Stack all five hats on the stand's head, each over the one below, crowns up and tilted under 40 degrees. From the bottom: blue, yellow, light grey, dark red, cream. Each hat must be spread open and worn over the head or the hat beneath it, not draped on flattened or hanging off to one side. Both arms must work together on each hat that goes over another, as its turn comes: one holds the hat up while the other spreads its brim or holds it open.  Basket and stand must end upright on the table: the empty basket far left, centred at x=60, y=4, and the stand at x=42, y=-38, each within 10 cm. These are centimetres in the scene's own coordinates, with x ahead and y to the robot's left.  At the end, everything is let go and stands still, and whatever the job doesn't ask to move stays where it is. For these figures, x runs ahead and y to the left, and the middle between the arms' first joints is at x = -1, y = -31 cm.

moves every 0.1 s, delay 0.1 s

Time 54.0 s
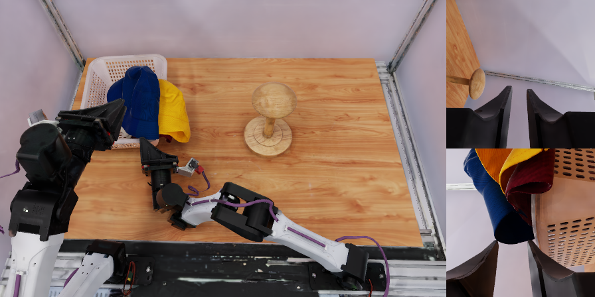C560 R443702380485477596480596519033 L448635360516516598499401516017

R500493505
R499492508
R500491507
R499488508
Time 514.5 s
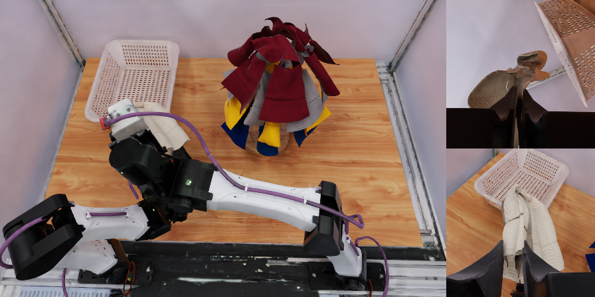C560 R451651354456520588587485547019 L469690369511515598451587492005

R502499503 L497501500
R502499503 L498501500
R502499503
R502499502
R502499502
R502500502
R502500502
R502500502
R501500502
R501500502500501500529
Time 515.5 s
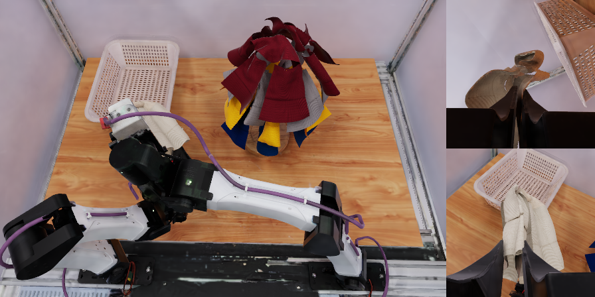C560 R451651354457520588587486547019 L469691369511515598451587492005

R501500502500501500529
R500501501500500500526
R494502496499496500500 L503502500
R491504492499495499500 L504502500499503501496
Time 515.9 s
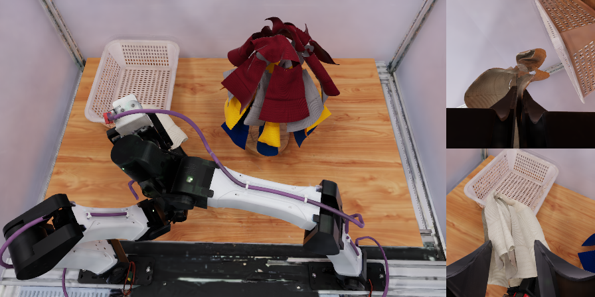C560 R453650357462519590590485541048 L467690369509514599452588492005

R492503492499495500500 L504502500499503501496
R492504493499495500500 L504502500499503501496
R492503493499495500500 L505502500499503501496
R494503494499496500500 L504502500499503501496
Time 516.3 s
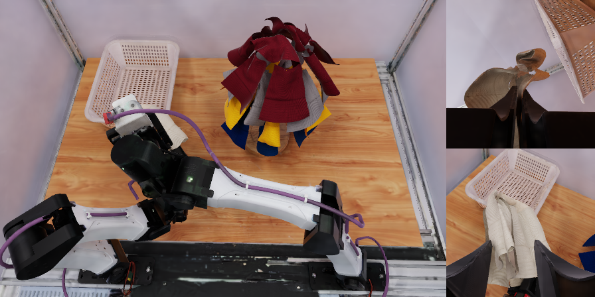C560 R453650357460519590589485542048 L468690369509514599452587492005

R495503496 L503501500
R498502498 L502501500
R499502498
R499502499
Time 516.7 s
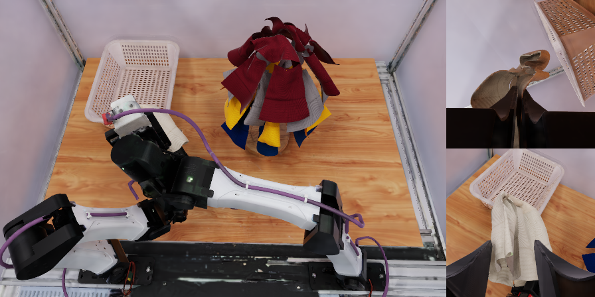C560 R452650356458520589588486545048 L469691369511515598452587492005

R500502499
R500502499
R500502499
hold
